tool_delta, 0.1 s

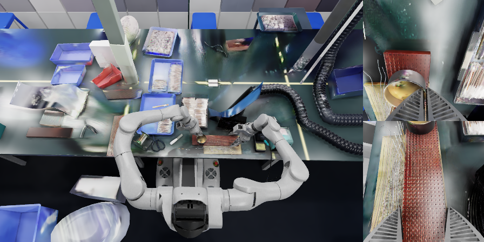R 325 1367 555, -43 90 2, 4 0 100, 76. L 113 1341 592, 43 90 0, -1 0 100, 3. Camera 1393, -2 89 46, 100 2 0

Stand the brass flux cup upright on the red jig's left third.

R500500500500500500496 L501501502500500501497
